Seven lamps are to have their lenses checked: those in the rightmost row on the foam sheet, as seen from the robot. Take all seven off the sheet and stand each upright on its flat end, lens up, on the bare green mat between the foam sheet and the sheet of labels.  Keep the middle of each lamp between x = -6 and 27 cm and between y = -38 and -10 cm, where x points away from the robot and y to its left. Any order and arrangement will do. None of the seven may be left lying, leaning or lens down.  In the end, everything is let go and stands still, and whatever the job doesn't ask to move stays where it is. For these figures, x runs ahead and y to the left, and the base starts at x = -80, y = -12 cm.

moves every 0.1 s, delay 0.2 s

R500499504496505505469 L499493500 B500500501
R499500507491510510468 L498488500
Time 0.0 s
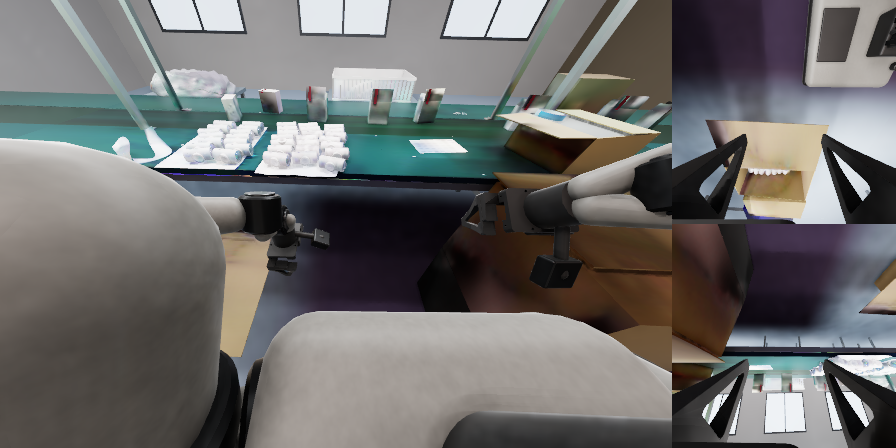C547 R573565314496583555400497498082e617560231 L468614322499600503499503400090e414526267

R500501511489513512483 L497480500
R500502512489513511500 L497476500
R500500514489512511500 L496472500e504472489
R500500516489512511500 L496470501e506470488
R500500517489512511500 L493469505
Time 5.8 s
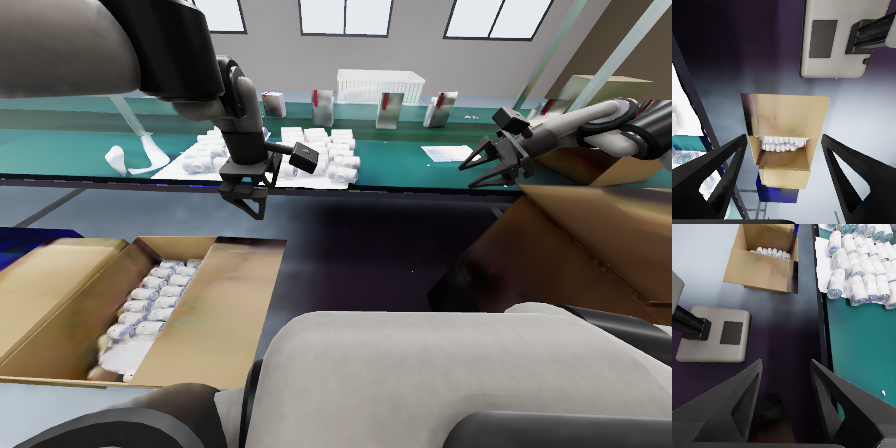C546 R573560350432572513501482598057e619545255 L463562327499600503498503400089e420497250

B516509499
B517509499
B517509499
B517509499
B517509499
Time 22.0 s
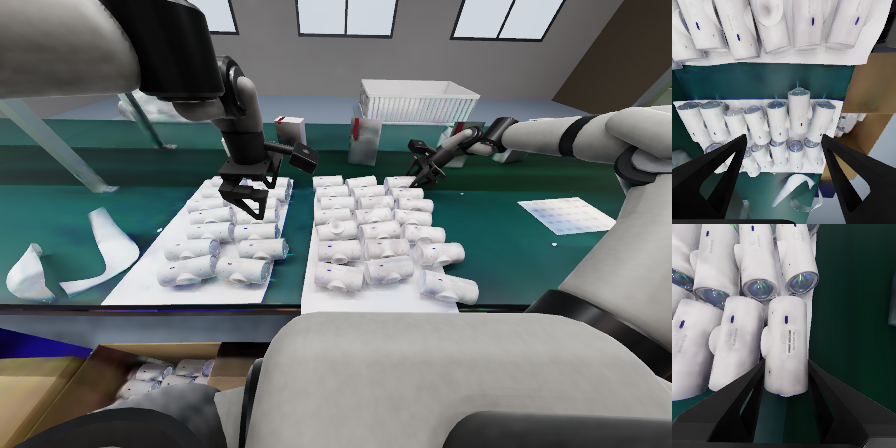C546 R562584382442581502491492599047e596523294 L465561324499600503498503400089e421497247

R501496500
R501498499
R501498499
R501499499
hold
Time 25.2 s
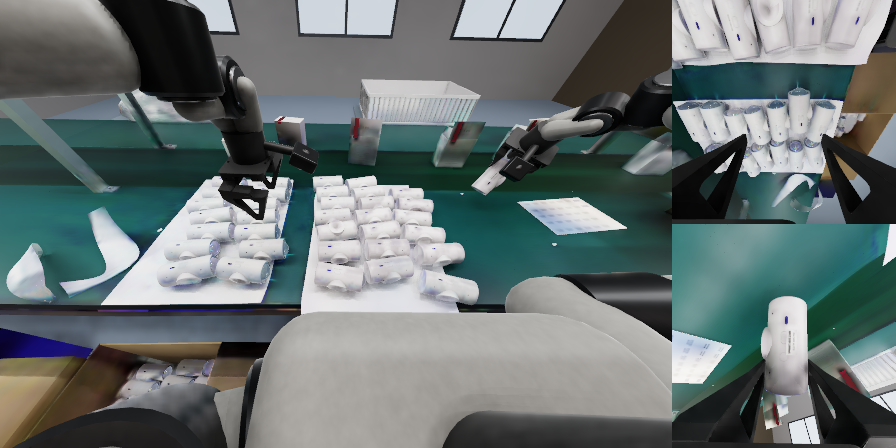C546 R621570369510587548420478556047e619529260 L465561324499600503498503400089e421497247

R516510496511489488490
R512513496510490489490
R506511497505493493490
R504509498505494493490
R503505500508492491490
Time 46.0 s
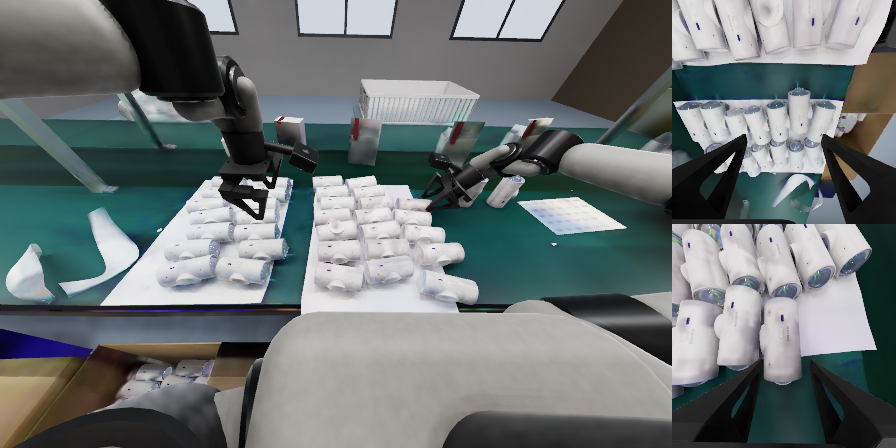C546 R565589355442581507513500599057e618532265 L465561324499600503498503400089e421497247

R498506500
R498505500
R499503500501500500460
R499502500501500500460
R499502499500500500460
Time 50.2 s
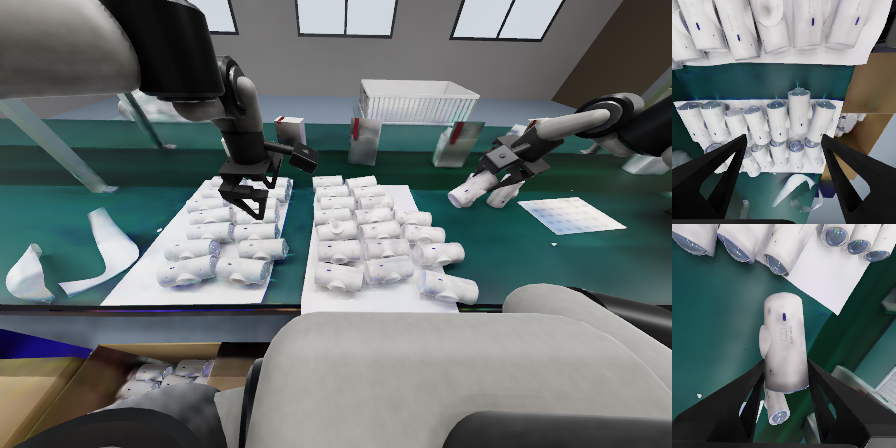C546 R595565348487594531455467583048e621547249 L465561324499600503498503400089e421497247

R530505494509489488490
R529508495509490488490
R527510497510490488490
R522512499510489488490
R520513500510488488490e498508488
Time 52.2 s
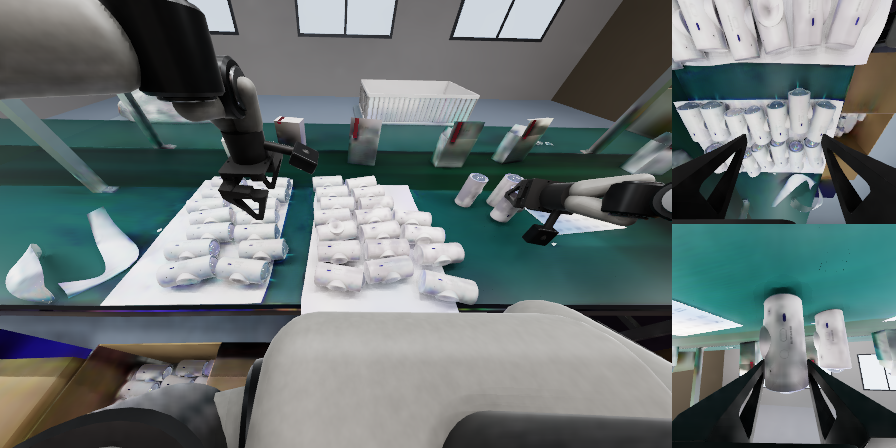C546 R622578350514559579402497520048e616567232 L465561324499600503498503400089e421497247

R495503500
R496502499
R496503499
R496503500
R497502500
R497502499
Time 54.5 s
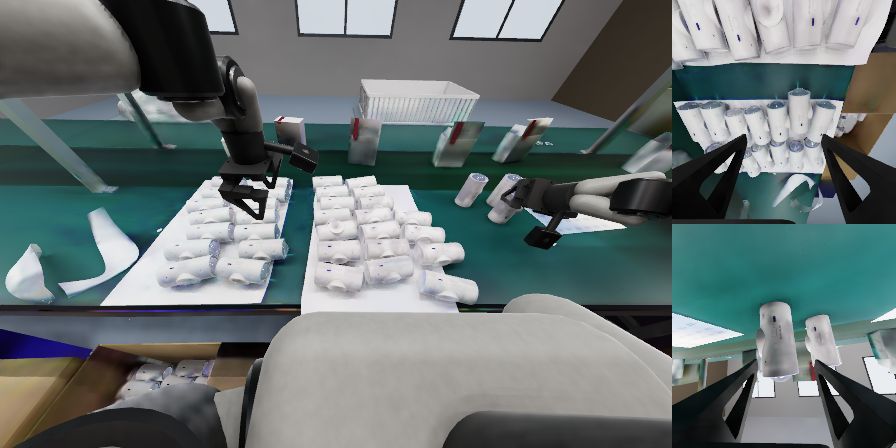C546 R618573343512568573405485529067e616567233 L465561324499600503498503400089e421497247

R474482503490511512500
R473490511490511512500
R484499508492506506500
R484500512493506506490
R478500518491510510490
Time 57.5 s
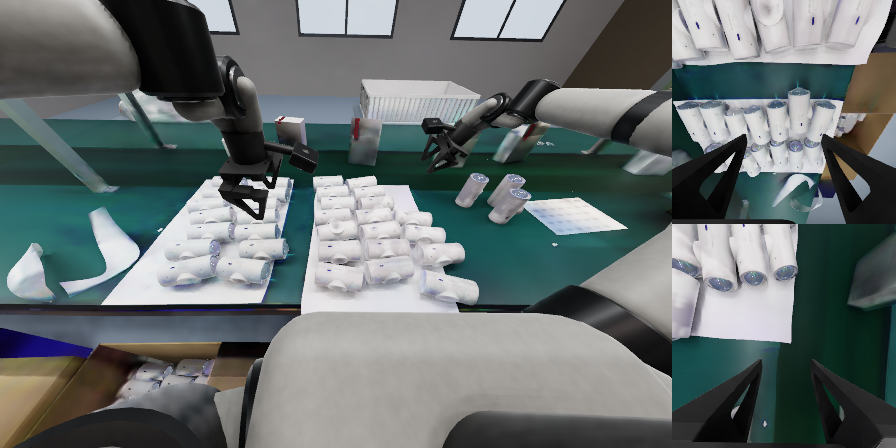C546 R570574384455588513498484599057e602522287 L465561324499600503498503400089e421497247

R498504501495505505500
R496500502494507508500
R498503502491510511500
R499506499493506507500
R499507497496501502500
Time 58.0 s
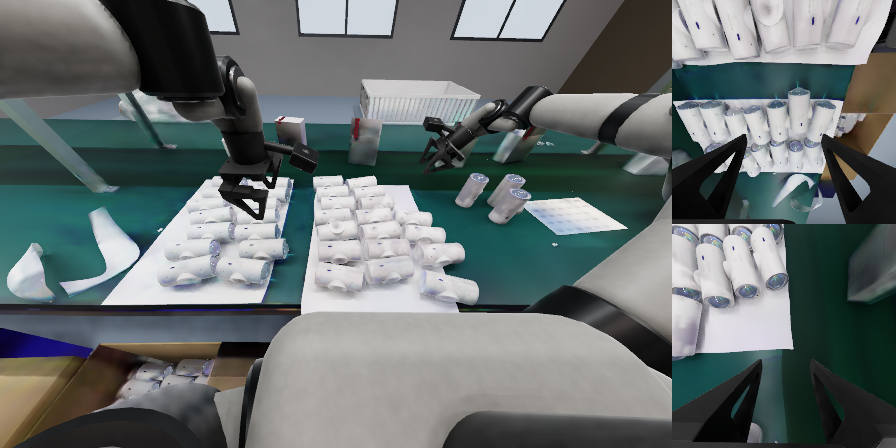C546 R570577385443582510514497599057e600522289 L465561324499600503498503400089e421497247

R499502498
hold
hold
B495500500
B490500500
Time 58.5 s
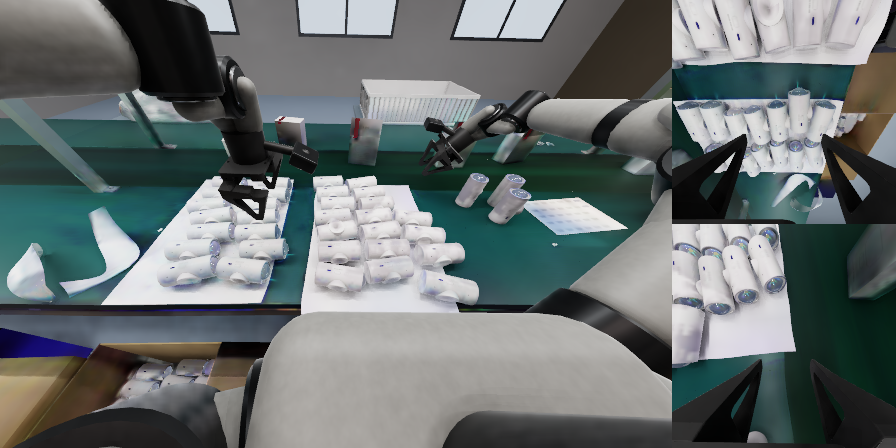C546 R569577385443581509514499599057e600523289 L465561324499600503498503400089e421497246

B485500500
B482500500
B481501500
B481501500
B481501500
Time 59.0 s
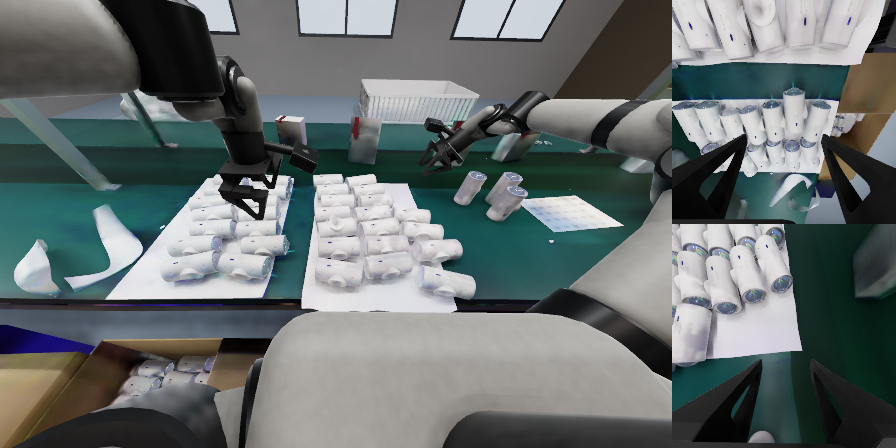C546 R575576387442581509514500599057e606522292 L471560326499600503498503400089e427495249

B481501500
B481500500
B481500500
B481500500
B481501500
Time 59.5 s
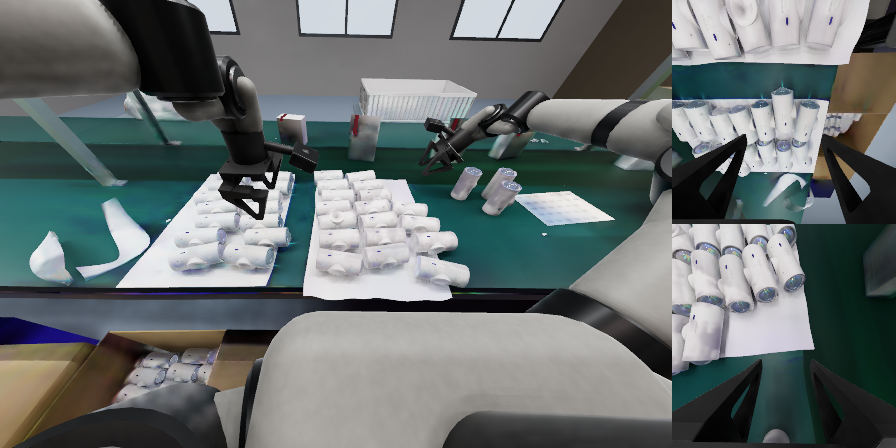C547 R570581383442581508514500599057e601527288 L466565321499600503498503400089e423500244

B481501500
B481501500
B481501500
B481500500
B481500500
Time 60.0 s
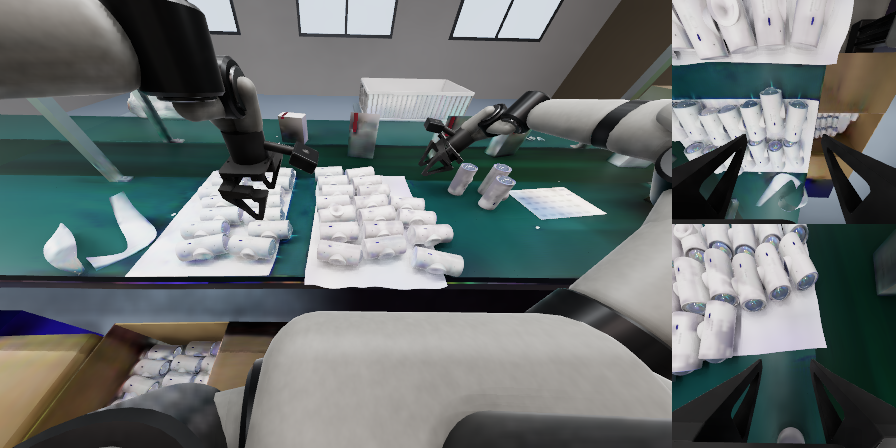C546 R570578384442581508513500599057e602524290 L466562322498600503499503400089e424497244

B481500500
B481501500
B481501500
B481501500
B481501500
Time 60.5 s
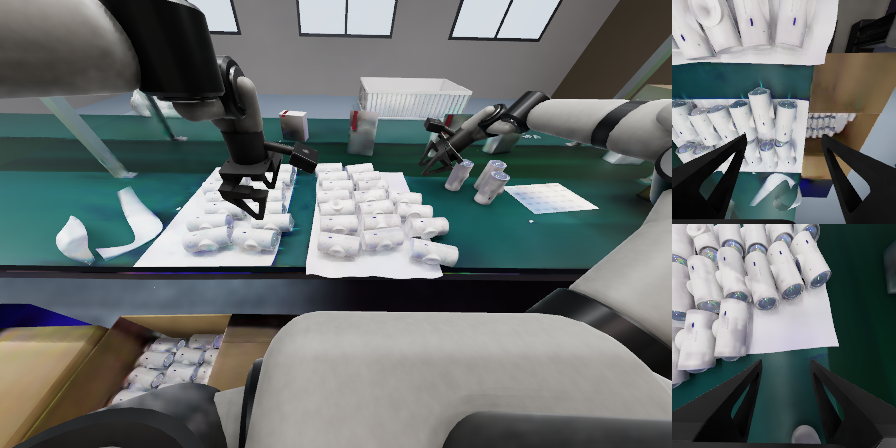C546 R570580386442581508513500599057e602526292 L466564324499600503499503400089e424499247

B481501500
B481500500
B481500500
B481500500
B481501500
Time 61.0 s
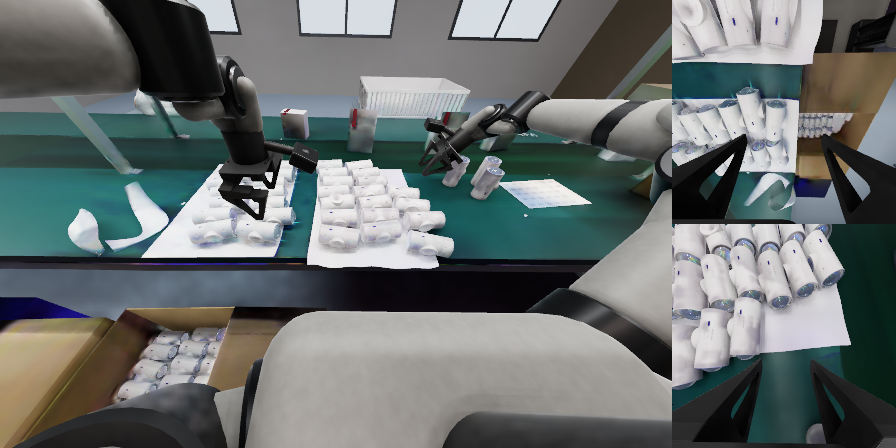C546 R569575387442581508513500599057e601521292 L465559324499600503499503400089e423494247

B481501500
B481501500
B481501500
B481500500
B481500500
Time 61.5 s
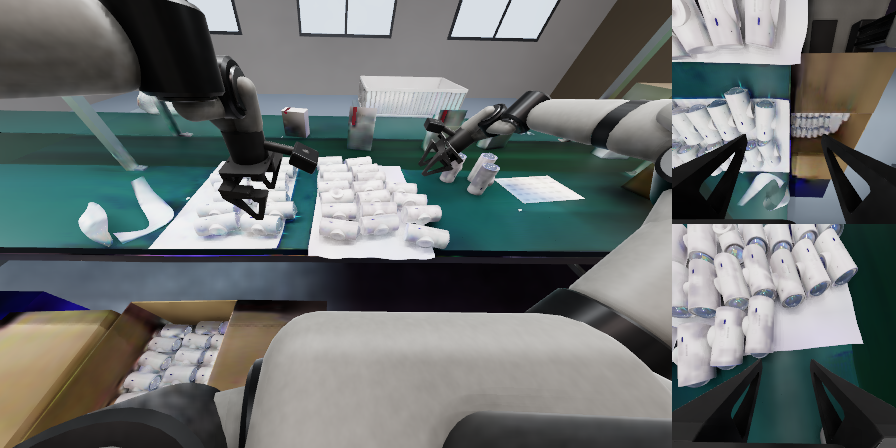C546 R569577384442581508513500599057e601523290 L465561322499600503499503400089e423496244

B481500500
B481501500
B481501500
B481501500
B486501500
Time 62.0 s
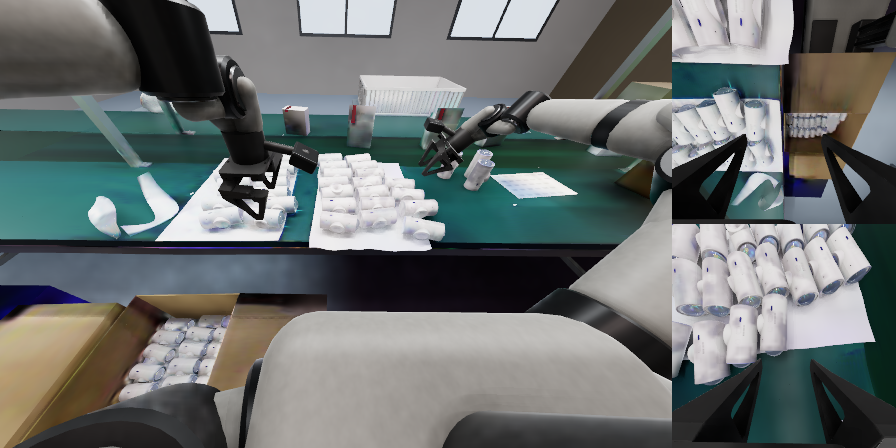C546 R567578387442581507511500599057e601524294 L465562323498600503501503400089e424497245

B491500500
hold
hold
hold
hold
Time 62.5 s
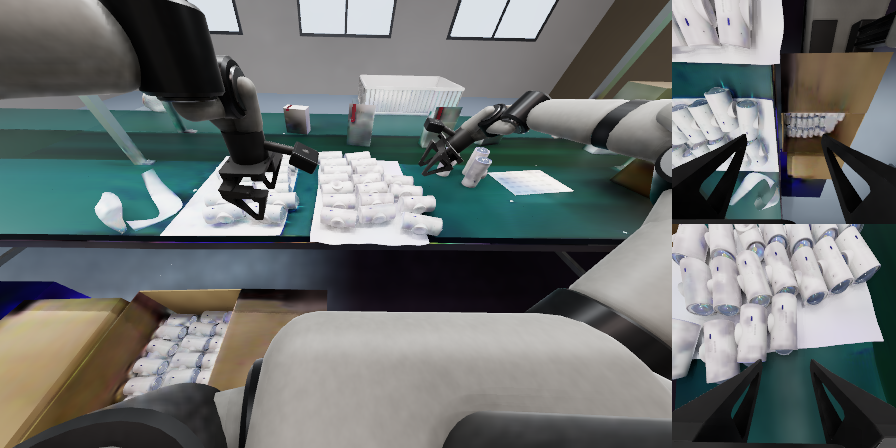C546 R571582389442581508513500599057e603528295 L467566327499600503499503400089e425501249

R493507500501501500500
R486514500
R481520500
R482521502
R484519502e492498507
R486518502e492497507
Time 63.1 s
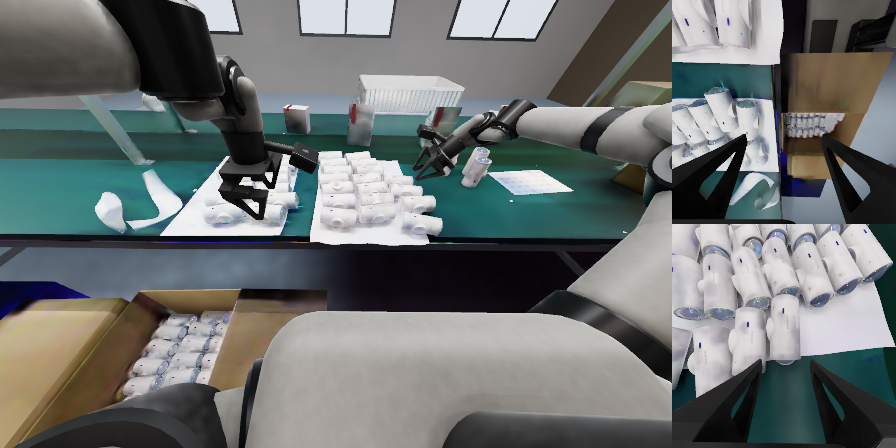C546 R566588389442581508514500599057e602529296 L467566327499600503499503400089e425501249

R491515501
R493510501
R495509501
R496509500
R497507500
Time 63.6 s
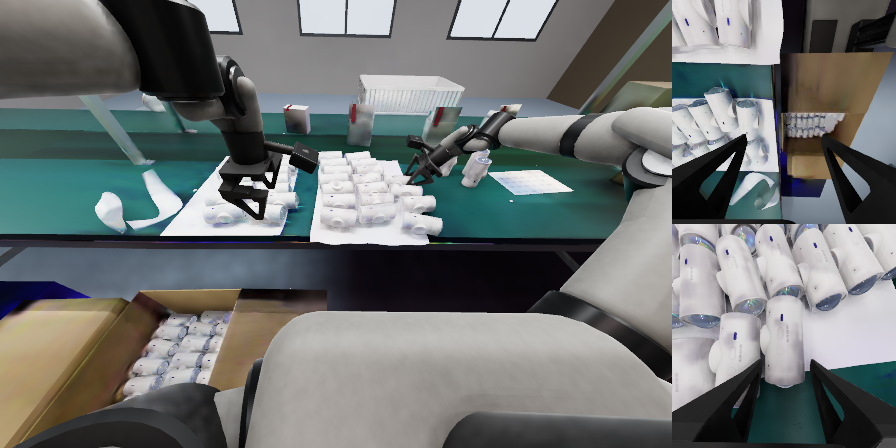C546 R562595390442581509514500599057e599530298 L467566327499600503499503400089e425501249

R498506499e497496502
R498505499500500500460e497495502
R498503499500500500460
R497501500501500500460
R497500500501500500460
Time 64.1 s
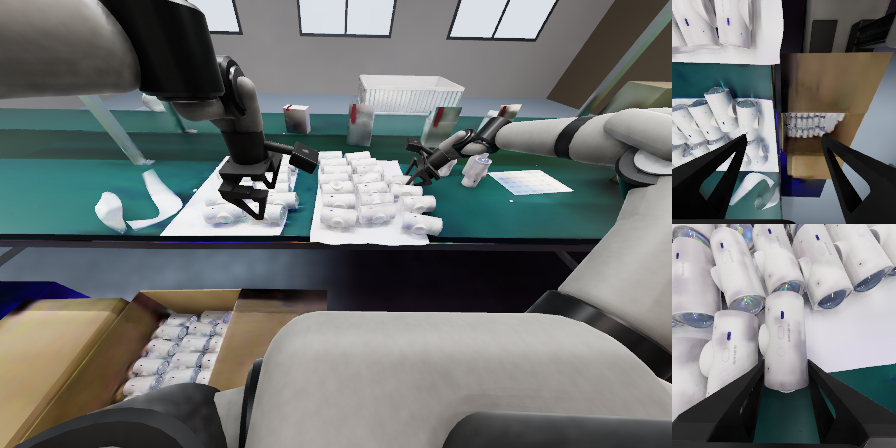C546 R562596390442581508515500599048e599530299 L467566327499600503499503400089e425501249

R499501500501500500460
R499495500
R499489499
R502477499
R506466500
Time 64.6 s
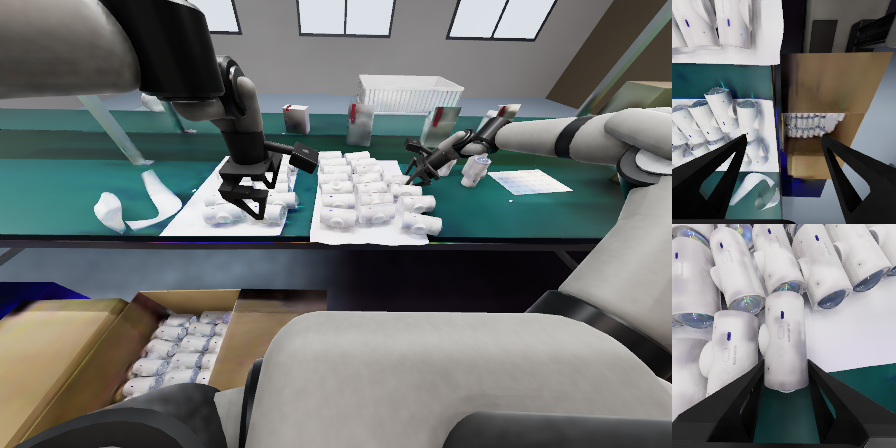C546 R561596390442581509514500599048e599529299 L467566327499600503499503400089e425501249

R506470503
R503483503
R502495501
R502496501
R502497500
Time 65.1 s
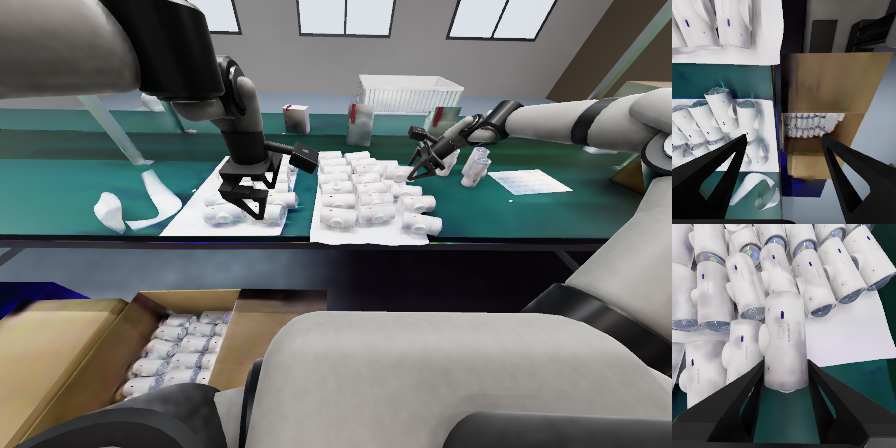C546 R562588390442581509514499599048e599525297 L467566327499600503499503400089e425501249

R502497500
R502497501
hold
R501499501
hold
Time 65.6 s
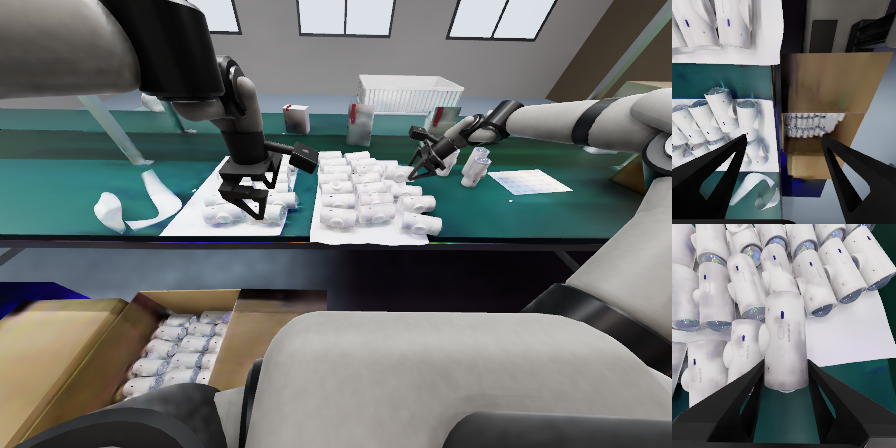C546 R562587390442581509514499599048e599525297 L467566327499600503499503400089e425501249

hold
R504495500502497496490
R509491499505493492490
R516486498509490488490
R518483498511488487490
R523484499511488486490
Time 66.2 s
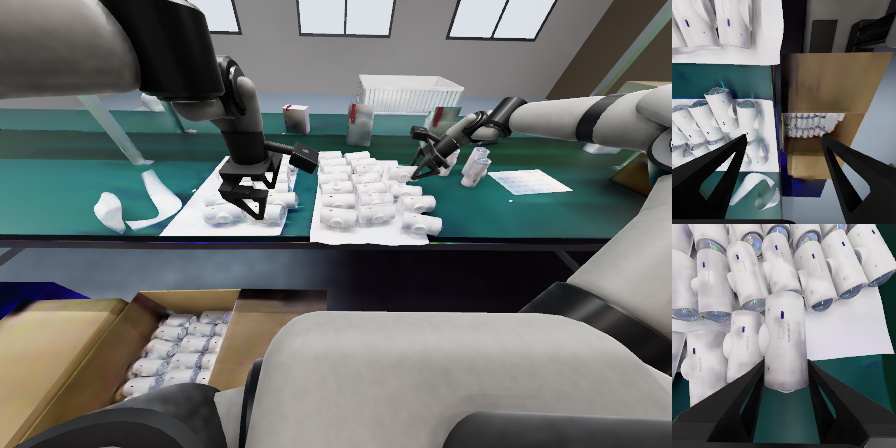C546 R566586389449586509507493600048e600523296 L467566327499600503499503400089e425501249

R526486498511488486490
R526488497511488487490
R526489498511489487490
R527490498511489487490
R526489498511488487490e513500486
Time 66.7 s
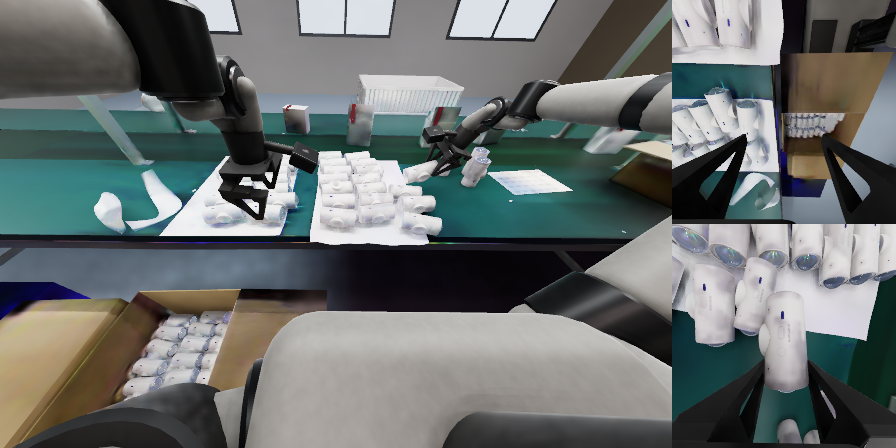C546 R580581387470594516483478596048e604519290 L467566327499600503499503400089e425501249

R526490499511488487490e514503485
R526492498511488488490
R524493497511487488490
R525492498511488487490
R526493498511488487490
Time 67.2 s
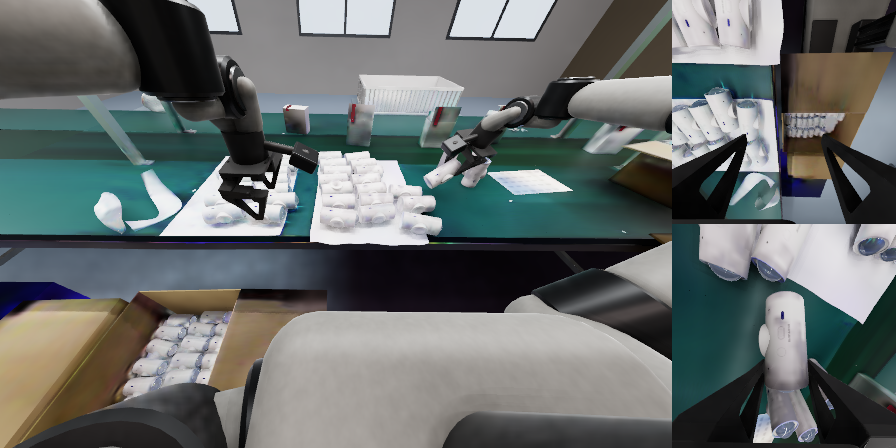C546 R597579385491595529455470584048e610519282 L467566327499600503499503400089e425501249

R525494497511488488490
R524495497511488488490
R522496497511488488490
R519497498511487488490
R518498498511487487490
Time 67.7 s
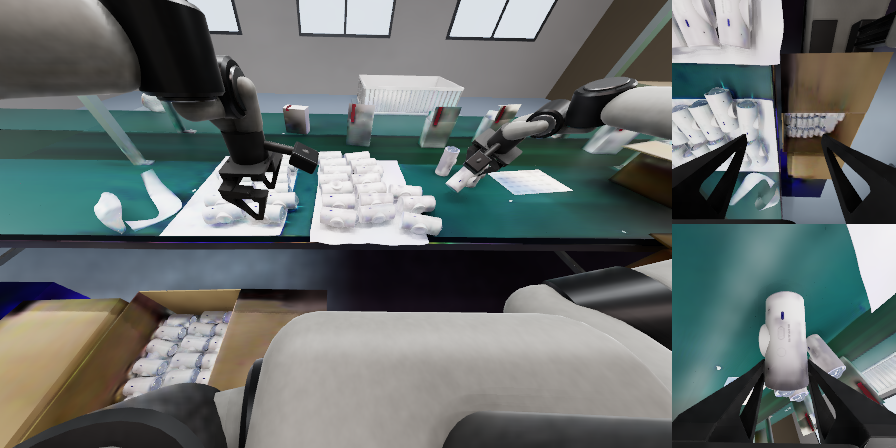C546 R610578383505590544434471569048e616523275 L467566327499600503499503400089e425501249

R516499498510488487490
R513500498510488488490
R511500499510487488490
R508500500510488489490
R503501500506492493490
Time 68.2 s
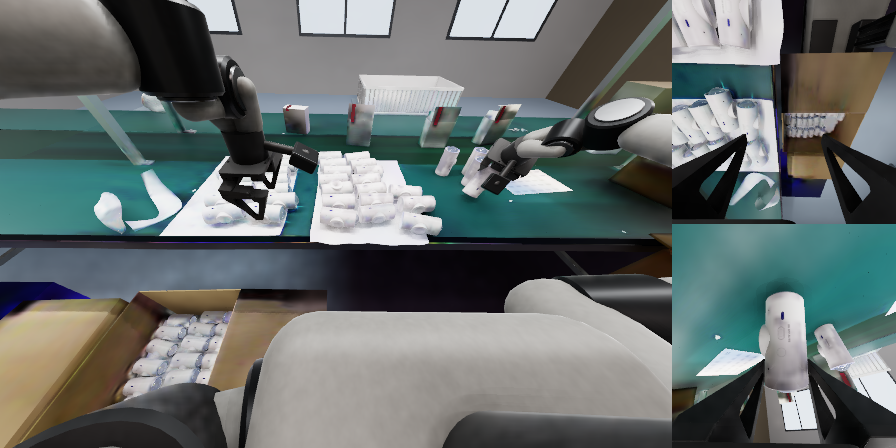C546 R620580382516578560415480549048e622533267 L467566327499600503499503400089e425501249

R501504498505492493490
R502505499506491491490
R502505499506492493490
R500506498506491492490
R498505499506490491490
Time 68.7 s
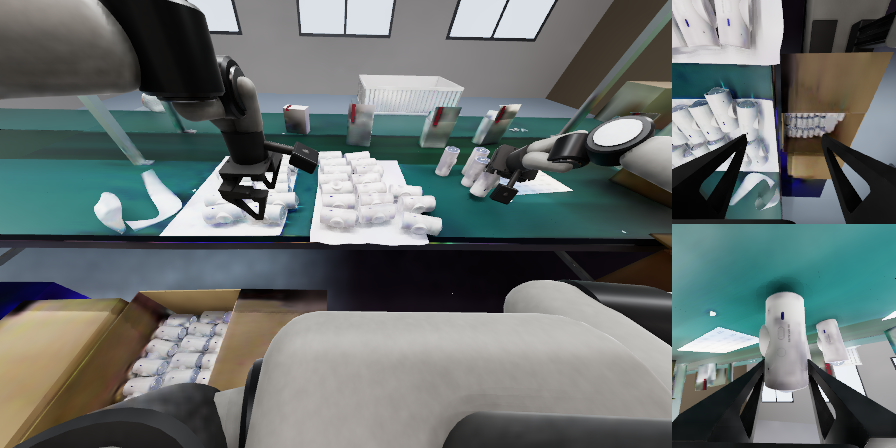C546 R624580382519567572407490534048e624542261 L467566327499600503499503400089e425501249

R498505499505491492490
R498505499504494494490
R496503500504495496490
R496501500502496498490
R497501500
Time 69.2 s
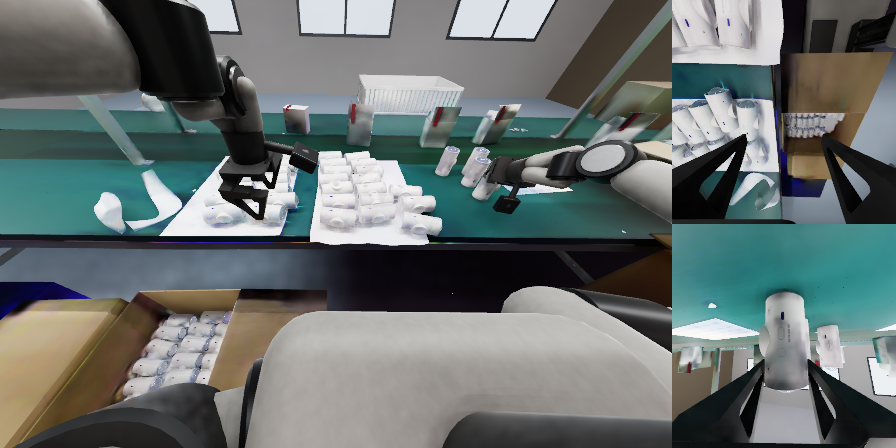C546 R625583382519559578403498524048e625548259 L467566327499600503499503400089e425501249

R496501500
R496501500
R497501500
R497501500
R497501500
R498501500
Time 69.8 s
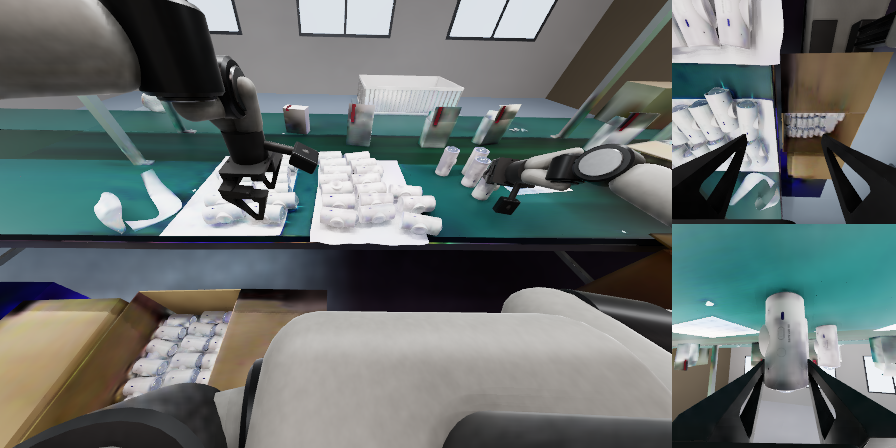C546 R624583382518559579403498523048e625549258 L467566327499600503499503400089e425501249

R498501500
hold
hold
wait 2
R499501500500500500521
R499501499500500500521
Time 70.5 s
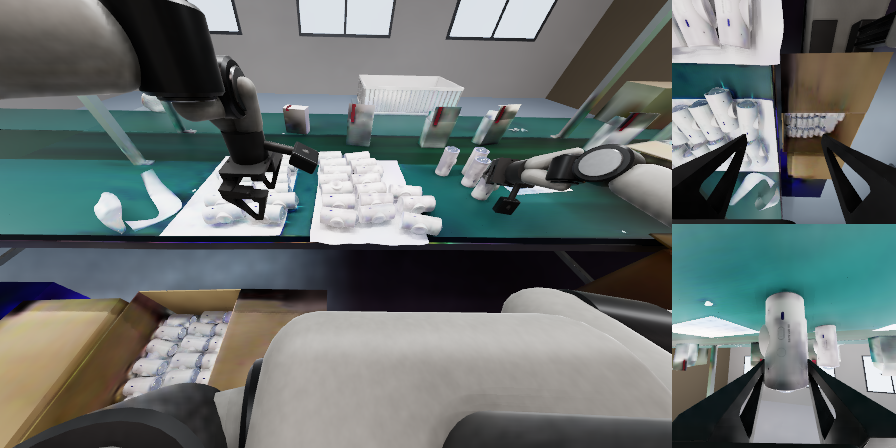C546 R624583382518559579403498523048e625549258 L467566327499600503499503400089e425501249

R499500499500500500519
R502498500
R503497501
R503498501
R502498500
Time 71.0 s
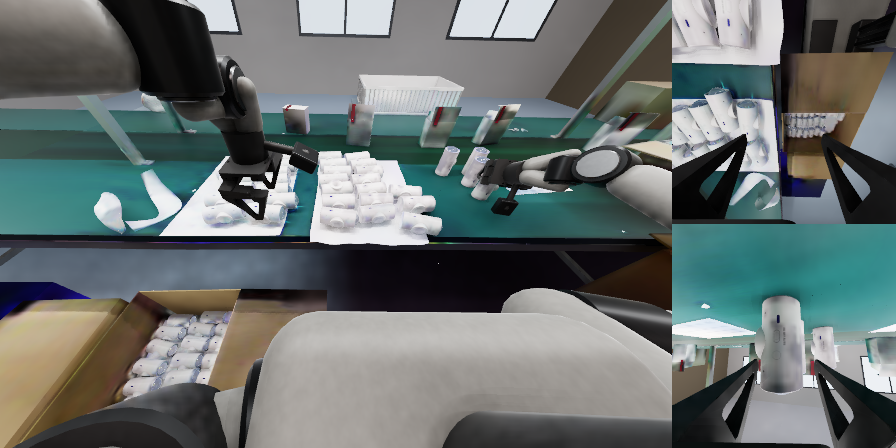C546 R623583381517559579403498523067e625549258 L467566327499600503499503400089e425501249

R501495496499503503500
R499492492497505505500
R497489488494508509500
R493484487494510512500
R490481486494511512500
R487483485493511512500
R483486485492511512500
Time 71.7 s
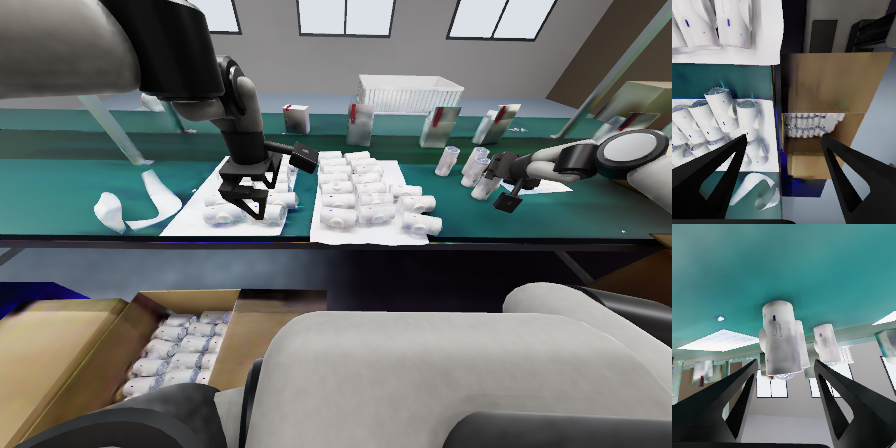C546 R621578375517571569410483540067e625550257 L467566327499600503499503400089e425501249

R481487487493511512500
R479489490494511513490
R478491491493511513490
R477493493493511513495
R475495495493511512500
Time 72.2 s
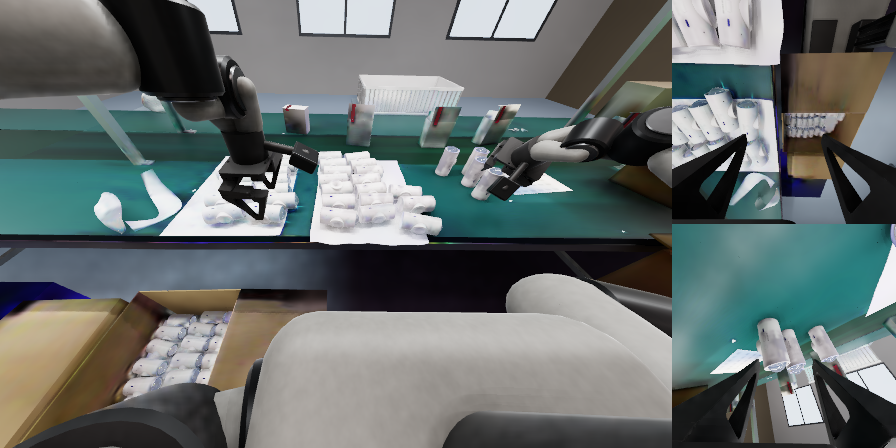C546 R611573369512582556424470558057e625549257 L467566327499600503499503400089e425501249

R474500496492510512500
R474501497492510512500
R475501498492511512500
R474502498491511512500
R474504499491510511500
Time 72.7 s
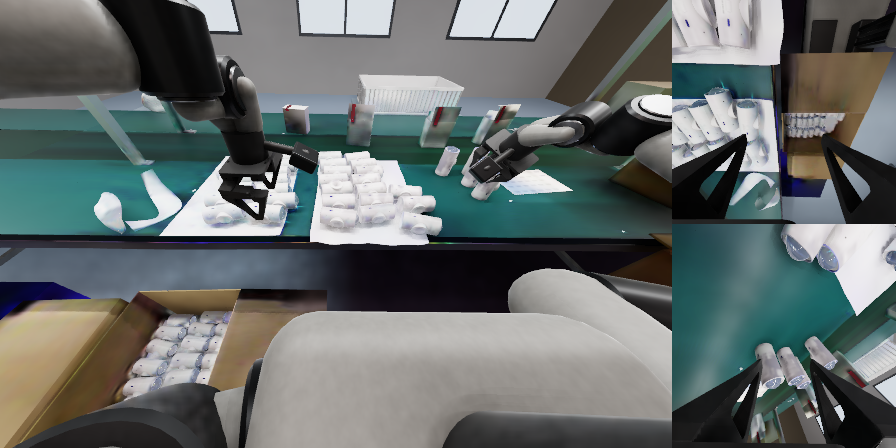C546 R599573368500589545447462576057e625542260 L467566327499600503499503400089e425501249

R474504501493510511500
R475505502493510512500
R477506502492510512500
R482506503492511512500
R485507504493512512500
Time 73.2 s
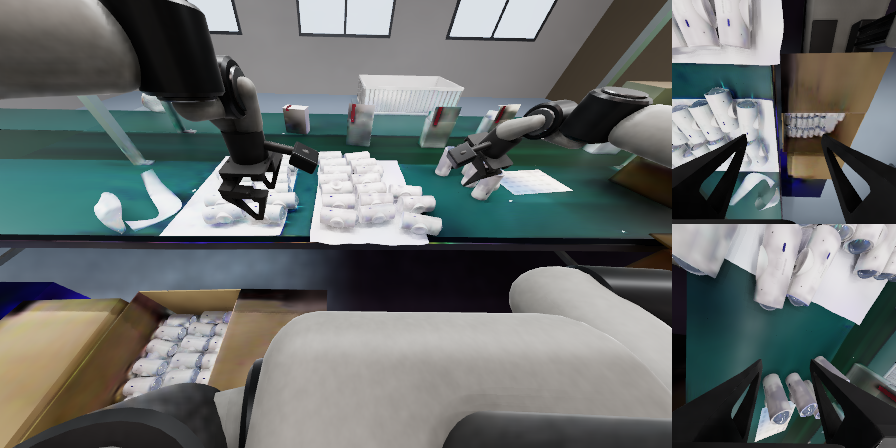C546 R585575368486594532471465589057e622530265 L467566327499600503499503400089e425501249

R486510503492512512500
R486512502491511512500
R489509503493511512500
R491508502493511512500
R496508501495507507500
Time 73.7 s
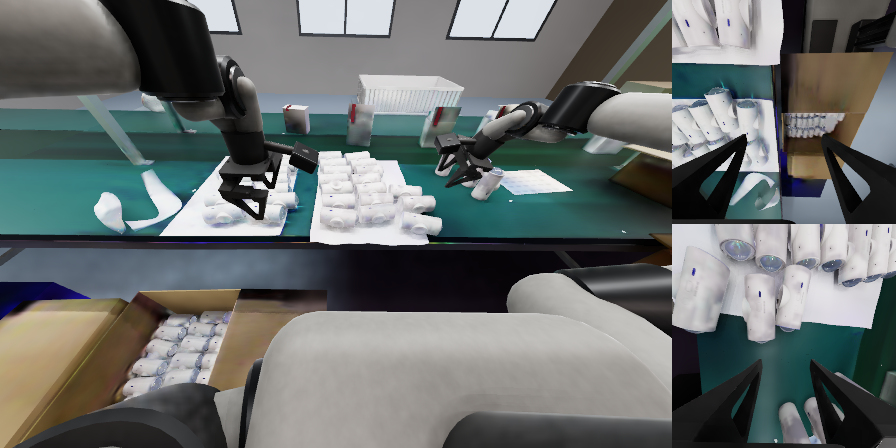C546 R577578370469592524497474596057e618523271 L467566327499600503499503400089e425501249

R497506502496507506500
R495505502495508509500
R497506502495508508500
R498507501494508509500
R496506501494509510500
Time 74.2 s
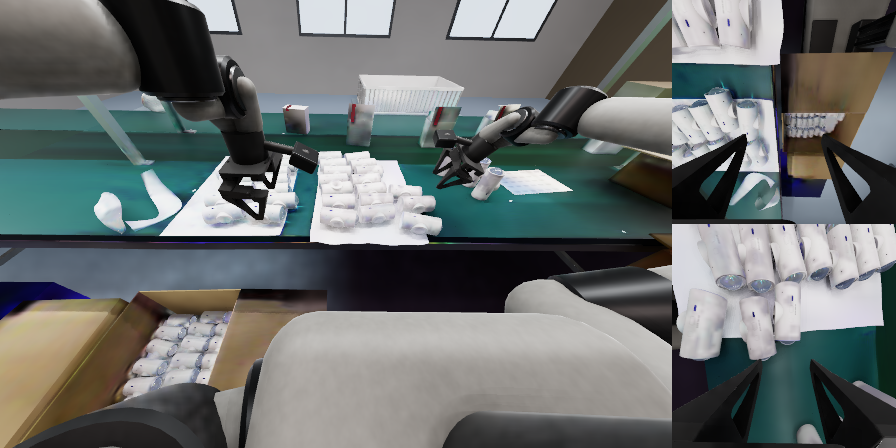C546 R574581370457588520515485598057e617523273 L467566327499600503499503400089e425501249

R499505501495508507500
R499505500494508509500
R499503501493510512500
R501504501496507507500
R501504500498503501500
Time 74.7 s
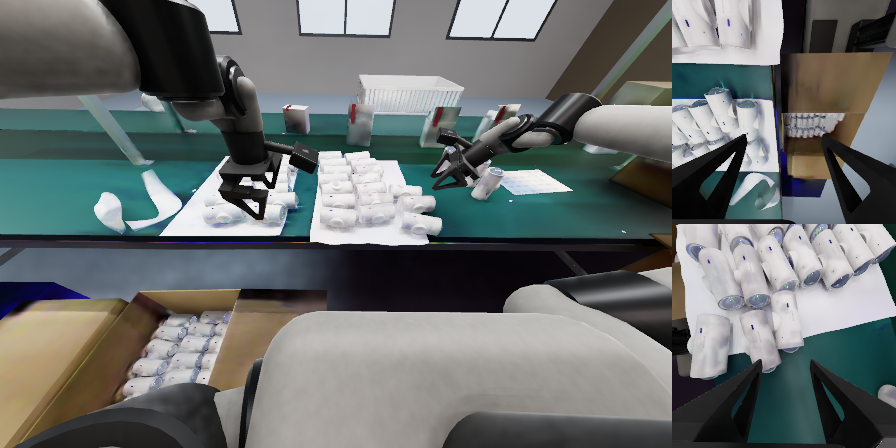C546 R573581370445581519530498595057e617524274 L467566327499600503499503400089e425501249

R501502500
hold
hold
hold
R499505509500492500500
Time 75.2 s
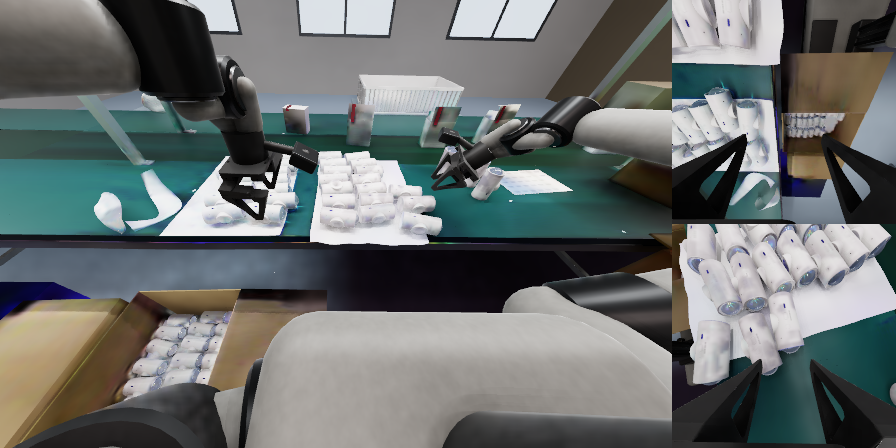C546 R573582370445581519532500595057e616525276 L467566327499600503499503400089e425501249

R497509518500483500500
R489511512499484500500
R479512501498489500500
R476512497498494500500
R479513501
R486513501
